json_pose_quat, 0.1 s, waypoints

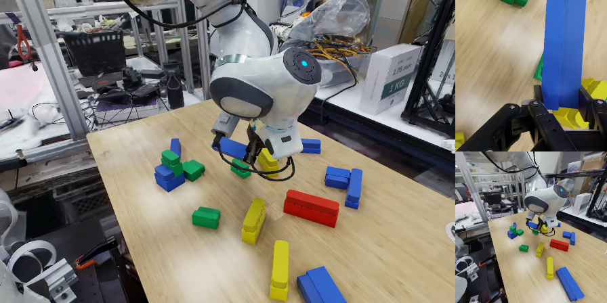R 578 76 117, 11 55 -83, 81 44 40, 39. Camera 220 -395 524, 43 71 -56, 83 -55 -5
{"arm": {"position": [0.578, 0.076, 0.117], "rotation": [0.083, -0.451, -0.843, -0.281], "gripper": 0.039}}

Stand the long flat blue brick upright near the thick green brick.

{"arm": {"position": [0.578, 0.099, 0.109], "rotation": [0.061, -0.443, -0.845, -0.293], "gripper": 0.000}}
